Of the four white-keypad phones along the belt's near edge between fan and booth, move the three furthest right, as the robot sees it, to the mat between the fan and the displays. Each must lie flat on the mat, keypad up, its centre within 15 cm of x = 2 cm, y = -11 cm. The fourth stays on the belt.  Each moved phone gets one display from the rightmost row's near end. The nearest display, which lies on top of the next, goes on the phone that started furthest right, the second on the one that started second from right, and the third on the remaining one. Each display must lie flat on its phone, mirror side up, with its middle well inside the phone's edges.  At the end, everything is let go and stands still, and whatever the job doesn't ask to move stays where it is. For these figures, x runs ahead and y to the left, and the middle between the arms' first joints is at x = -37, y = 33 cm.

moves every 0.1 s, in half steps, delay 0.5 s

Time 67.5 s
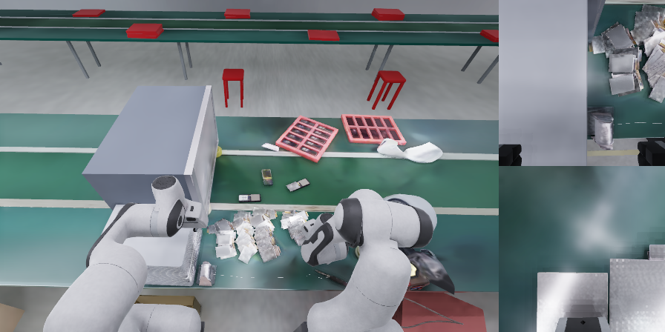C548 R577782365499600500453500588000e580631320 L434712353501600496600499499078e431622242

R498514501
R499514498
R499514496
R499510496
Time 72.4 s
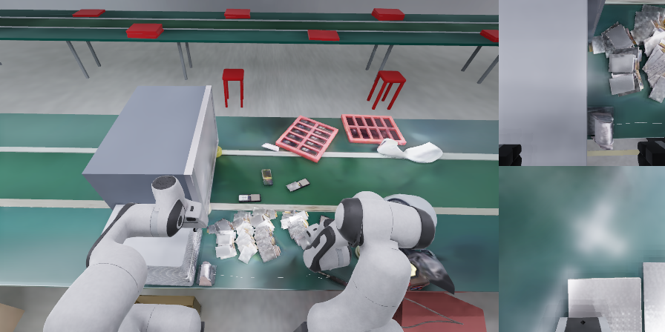C548 R579783360499600500455499589000e580631320 L434712353501600496600499499078e431622242

R482486498
R493490498
R501494497
R506496498
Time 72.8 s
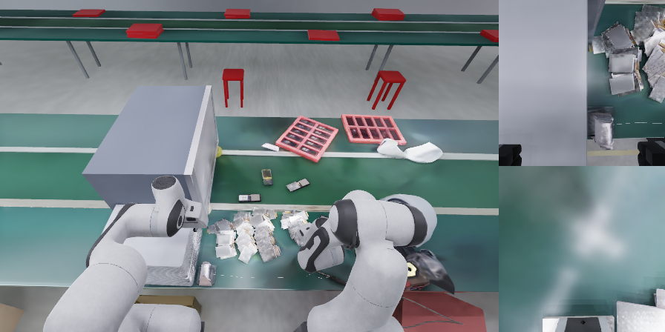C548 R570782360498600501454499589000e576631320 L434712353501600496600499499078e431622242

R505502496
R505506496
R502510495
R502512493
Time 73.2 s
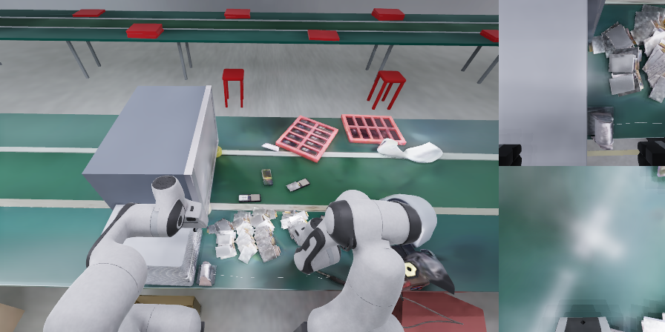C548 R566782360498600501454499589000e573631320 L434712353501600496600499499078e431622242

R501514496
R499514496
R499510498
R500506500
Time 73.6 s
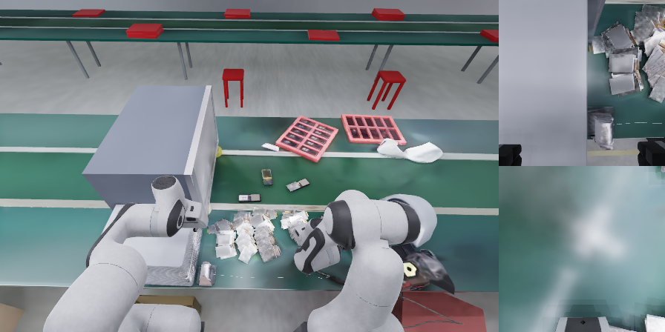C548 R566782360499600500454499589000e573631320 L434712353501600496600499499078e431622242

hold
hold
hold
hold
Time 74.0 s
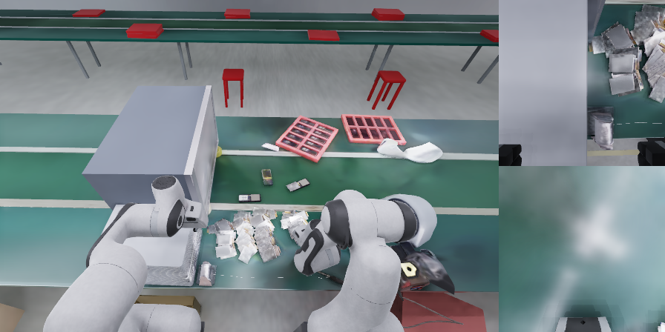C548 R567784359500600500454500589000e572632322 L434712353501600496600499499078e431622242

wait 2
R506504498
R511504494
R518504492
R523504488
R527504486
R500500500500500500500
hold
R490500501
R490500501
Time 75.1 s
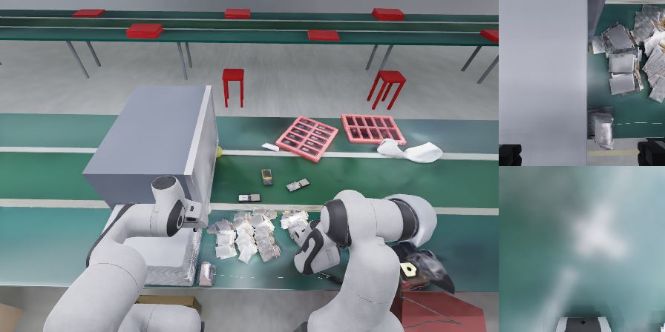C548 R567785359500600500455500589000e572632322 L434712353501600496600499499078e431622242

R496500501
R501496502498498501500
R507494502
R513490502
R518488502
R524488502
R523492500
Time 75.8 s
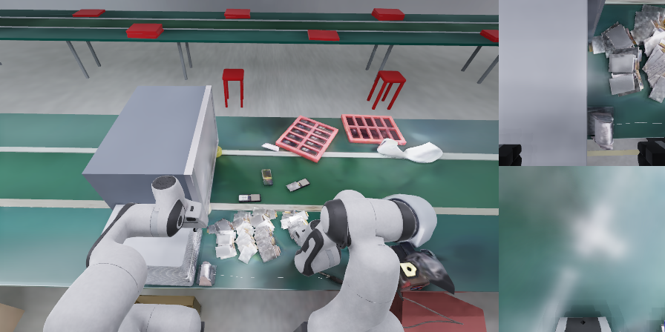C548 R567785359500600500455500589000e572632322 L434712353501600496600499499078e431622242

R523496499498494501500
R523498499498492501500
R523502499498492501500
R525504498498492501500
R525508500498492501500
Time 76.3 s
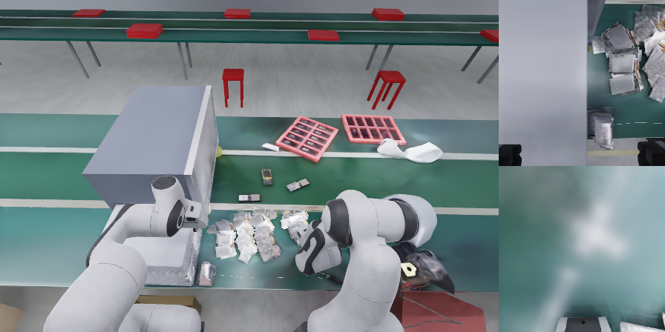C548 R569784359500600500457499590000e573632322 L434712353501600496600499499078e431622242

R525510500498492501500
R532510500498492501500
R536508500498492501500
R542506500498492501500
